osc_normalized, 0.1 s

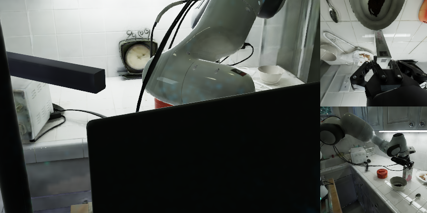R 752 -293 150, 44 0 -90, 0 100 0, 37. Camera -701 209 648, 89 -17 -43, -19 -98 0

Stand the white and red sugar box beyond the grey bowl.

[-0.003, -0.007, -0.020, 0.000, 0.000, 0.000, 1.00]
